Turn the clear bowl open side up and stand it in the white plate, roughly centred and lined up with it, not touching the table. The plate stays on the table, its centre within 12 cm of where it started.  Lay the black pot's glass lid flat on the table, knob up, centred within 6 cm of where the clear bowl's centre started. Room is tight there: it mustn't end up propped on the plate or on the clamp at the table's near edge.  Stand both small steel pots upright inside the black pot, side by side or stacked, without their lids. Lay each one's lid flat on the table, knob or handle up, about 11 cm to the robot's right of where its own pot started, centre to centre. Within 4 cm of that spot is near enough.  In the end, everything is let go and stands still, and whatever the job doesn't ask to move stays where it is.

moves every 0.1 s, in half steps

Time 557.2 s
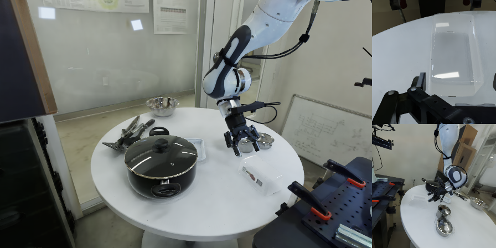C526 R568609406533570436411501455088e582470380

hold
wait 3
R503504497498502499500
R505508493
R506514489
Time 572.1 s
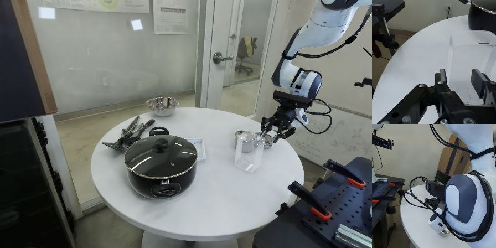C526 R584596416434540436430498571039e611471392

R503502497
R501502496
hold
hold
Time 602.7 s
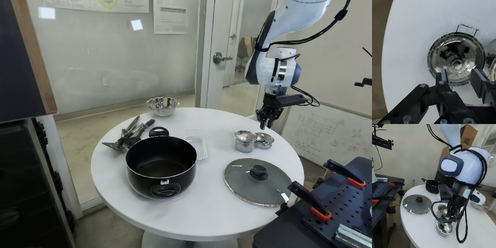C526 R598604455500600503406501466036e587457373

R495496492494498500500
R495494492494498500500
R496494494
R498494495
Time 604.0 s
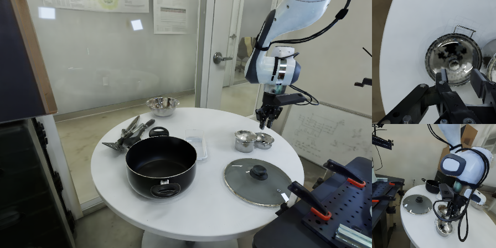C526 R598603455500600500406500465036e587457373

R501500496
R501500496
R501500496
R501500496
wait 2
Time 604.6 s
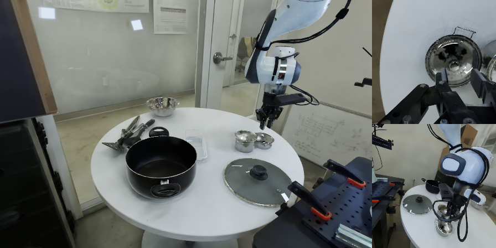C526 R598603454500600500406500465036e587456373

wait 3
R500528500
R501554503
R501572503
R503584510
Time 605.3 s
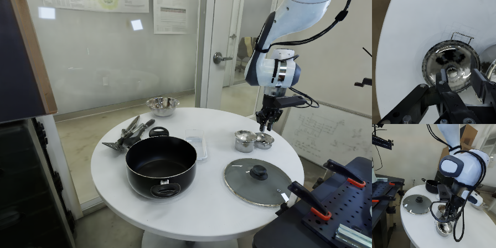C526 R598606452500600498406499465036e587458374

R504570517
R503554525
R501536526
R498526527506500502500
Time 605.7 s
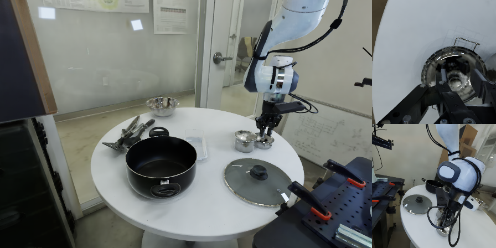C526 R598611452501600497406500465036e586461377

R499522525506500502500
R500522523506500502500
R501520520
R501518513
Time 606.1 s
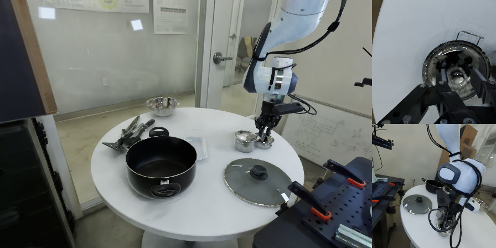C526 R598613454500600499406499466036e587462378

R500512506503498499464
R499504504501498498464
R499502497500500500468
R500502494498500499477
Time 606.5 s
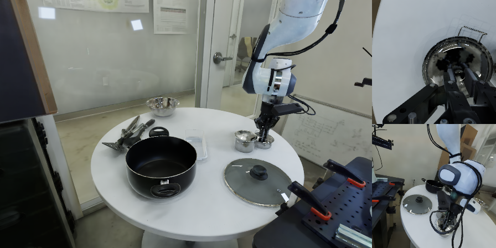C526 R598614456500600500406500465018e586464378

R501504492498500499483
R501504492498500499483
R501504492498500499483
R501504492
R501504492
R501504492
R501504492
R507486488
R513470482
R517452483
R520434482
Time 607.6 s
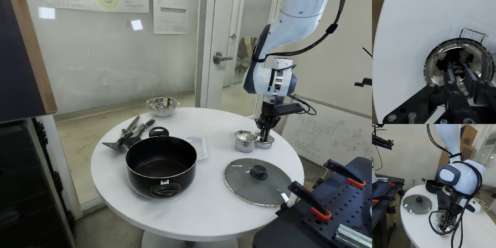C526 R599613455501600500406501466018e587463378

R526434499
R529440513
R542452531
R553462548
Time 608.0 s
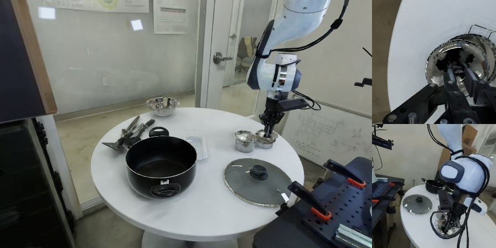C526 R604609458502600501406502466018e588462378

R552468554
R559474565
R560482572
R556486568
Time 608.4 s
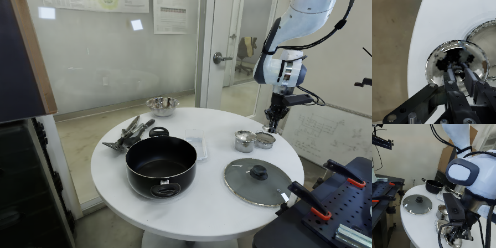C526 R613607467500600501406500466018e593464382

R543498557
R532510544496500499490
R524516537
R521520536e520534527
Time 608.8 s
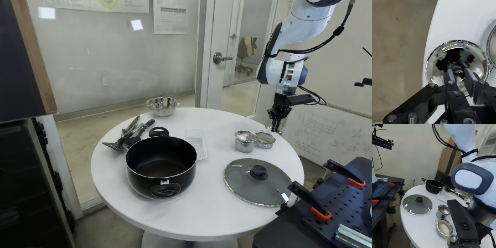C526 R618610473501600501406501467018e595469386

R510526525e519530524
R503526516
R498524510
R496510509
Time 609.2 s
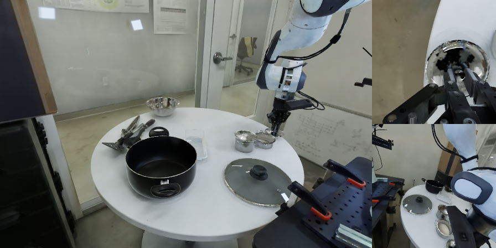C526 R619616473500600499406500466018e597473389

R496506511
R495500513
R497500514
R498502512
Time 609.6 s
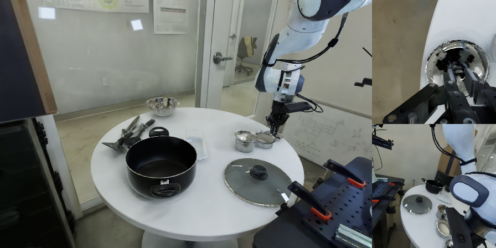C526 R618619472500600498406499466018e596475390

R500502513
R500504513
R499498515
R500492517
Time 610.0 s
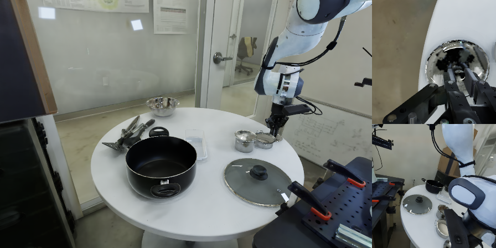C526 R618622472500600498406500465018e596477390

R500486517
R500484517
R500482517
R498482516
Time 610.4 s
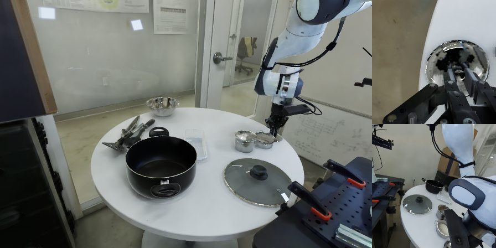C526 R618622473501600499406500465018e597477391

R500484513
R499486508
R499490502
R499492497
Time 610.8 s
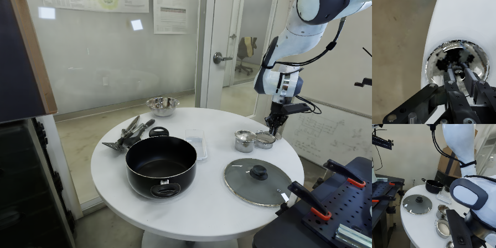C526 R618621475500600500406500466018e597477391

R500492496
R500494494
R500494494
R500496494
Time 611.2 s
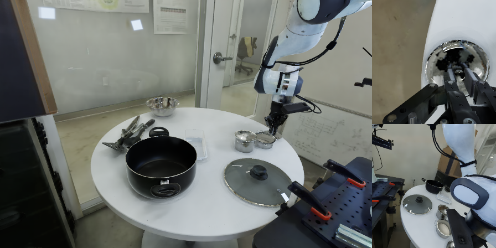C526 R618620475500600500406501466018e597477391

R501498492
R501500492
R498500493
R498500495
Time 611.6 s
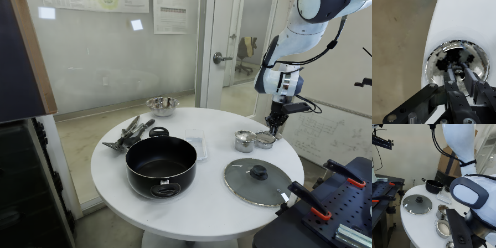C526 R618620474501600500406500466018e597476390

hold
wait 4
R502508501
R502516501
R501522503
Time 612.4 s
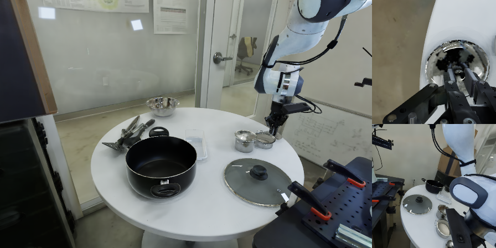C526 R618620474500600500406500466018e597476390

R501524503
R504522506500500500515
R506522507501500498515
R508520507501500498515
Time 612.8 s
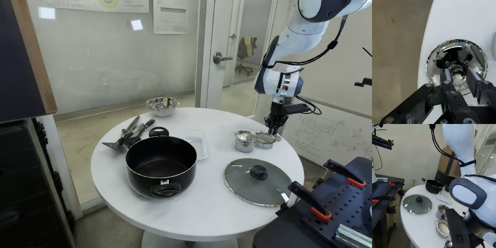C526 R617621473499600499406499467029e597476391

R505520508501500498507
R505520508
R505518508
R505518508
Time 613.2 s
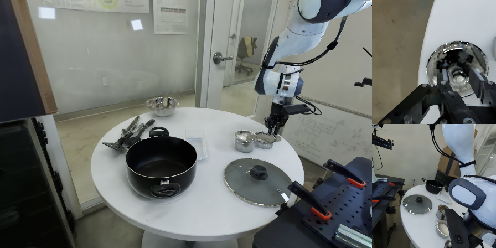C526 R618622473500600499406499467033e597477391

R504514512
R502508511
R501504509
R500504504
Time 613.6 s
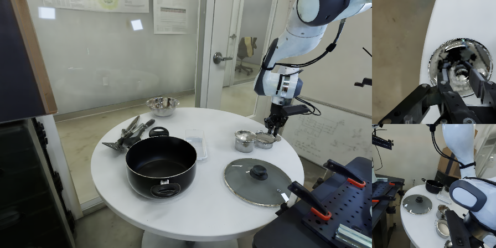C526 R618622474500600499406500466033e597478391

R502482501
R501460498
R500424496
R497390492
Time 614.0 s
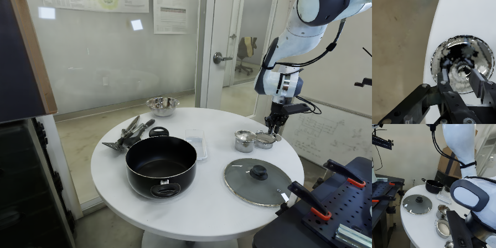C526 R619621475501600500406501466033e597478391

R476394461
R463412428
R455438404493502502500
R467458413493502502500
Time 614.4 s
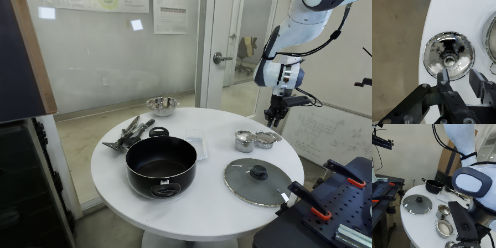C526 R616611474501600502406501467033e595470387

R475468420
R483472432
R485474439
R483474444
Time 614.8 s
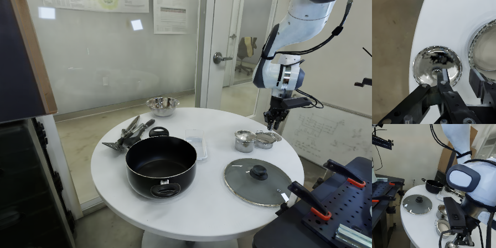C526 R613611467501600500406501467033e593467384

R481474448
R480474452
R479474454
R478474455
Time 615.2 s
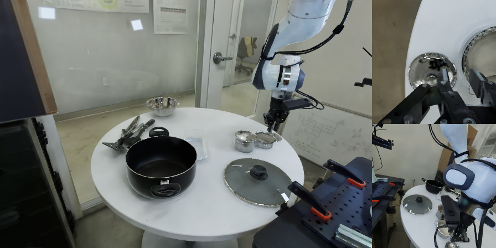C526 R611611463502600500406502466033e592465383

R478474455
R481474461
R485474466
R487474472
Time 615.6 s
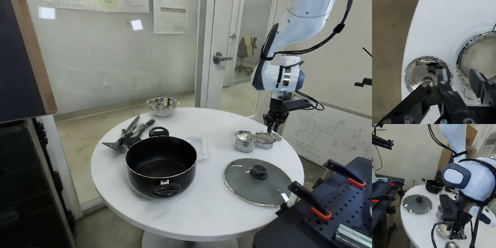C526 R610611461502600500406502466033e592464382

R488474474
R488474474
R488474474
R490474477
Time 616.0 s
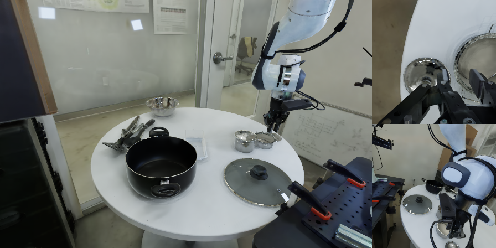C526 R610611460502600500406502467033e592463381

R492480482
R496486488
R500496496
hold
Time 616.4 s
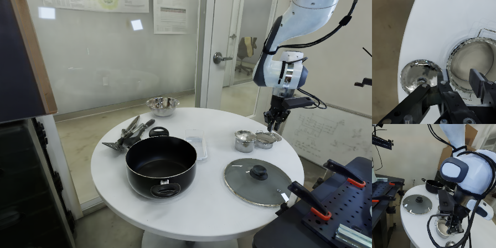C526 R609607458500600500405500468033e593459379

R503506503
R502508505
R502506505
R502506505
R502506505
R502506505
R502506505
R502506505
R502506507
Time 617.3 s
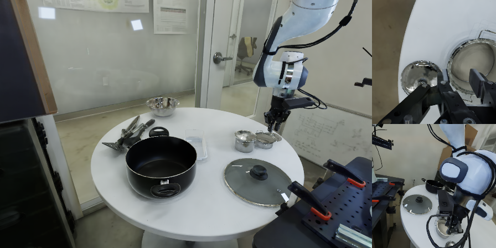C526 R609608457500600500405500468033e592460379

R500504506
R500502506
hold
hold
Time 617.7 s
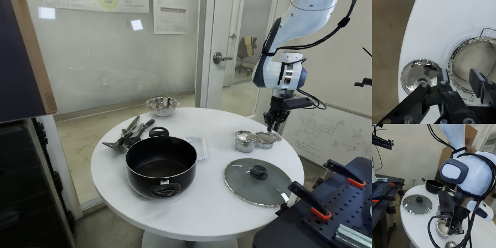C526 R609608458500600500406500467033e592461379

hold
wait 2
R507522503
R517546506
R516568508
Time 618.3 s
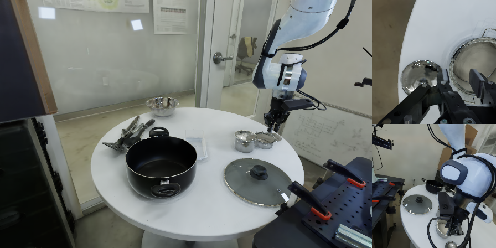C526 R609609458500600500406500467033e592461380

R512582507
R505566508
R499542508
R496518509
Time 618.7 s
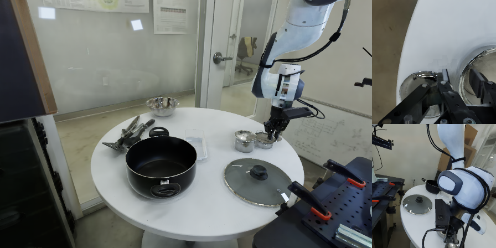C526 R612619458501600499406501467033e592469385

R492504510
R493498508501500503468
R494498504501500503468
R497498503501500503471
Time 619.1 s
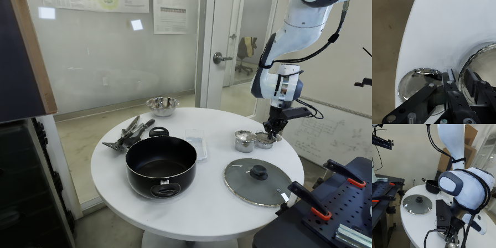C526 R611620459501600500406501467016e592469385

R498500499501502503481
R501498498499500502489
R499498497500500500490
R499498497500500500490
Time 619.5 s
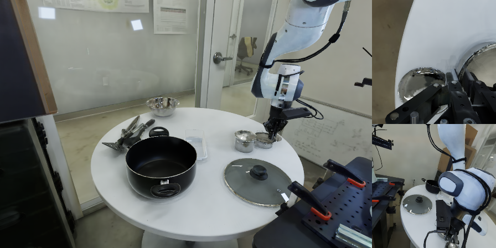C526 R611620460500600500405500467011e593469385

R499498497
R500498496
R500498496
R500498496
R507476488
R512454479
R510432478
R507416481
R502404484
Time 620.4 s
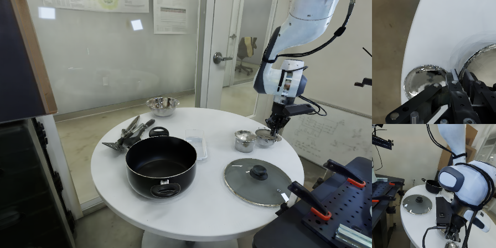C526 R612614459500600502405501468011e594464383

R496402481
R483406470494498500490
R473412464494498500490
R464418459494498500490
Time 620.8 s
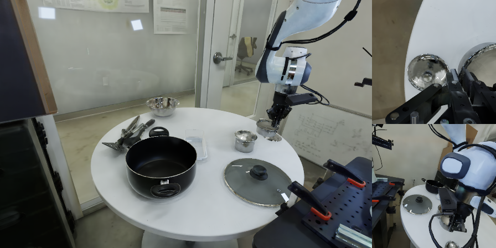C526 R611603459500600503406501465011e594457377

R461420457494498500490
R441410446494496500490
R423400437492496499490
R413414431493496502490
